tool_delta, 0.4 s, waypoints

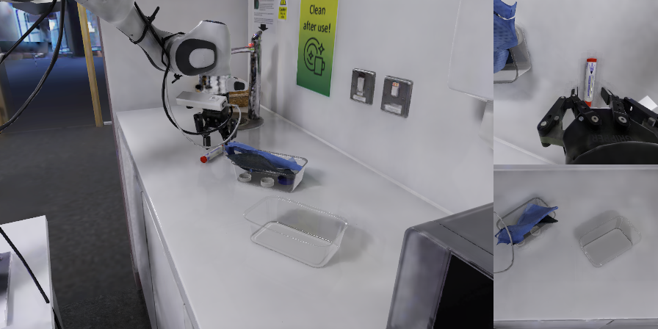R -86 397 1029, 0 100 -1, -89 0 46, 58. Camera 417, 0 40 92, 100 0 0

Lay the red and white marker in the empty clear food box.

R505498502500499501501
